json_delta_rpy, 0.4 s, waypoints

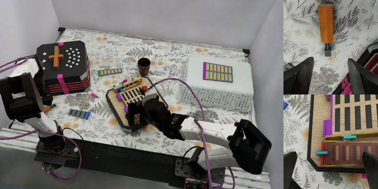R 171 -11 123, 61 65 -45, 61 -75 -26, 91. L 189 428 68, -18 22 -96, 71 71 3, 46. Camera -328 -114 988, 56 9 -82, 17 -98 1

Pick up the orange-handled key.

{"left": {"position": {"x": -10.2, "y": 5.2, "z": 4.8}, "rotation": {"roll": 0.6, "pitch": 3.0, "yaw": 2.5}}}
